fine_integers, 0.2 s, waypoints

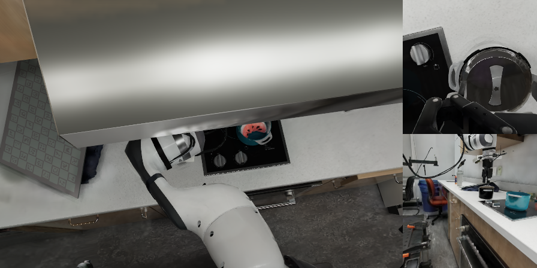R 634 176 110, -3 -1 -100, 20 98 -1, 88. Camera 333 131 1084, 31 -4 -95, -15 -99 -1
63375,17612,11008,-3211,-30988,124,8777

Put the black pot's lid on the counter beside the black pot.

64219,17356,10250,-3308,-31196,-18,4453
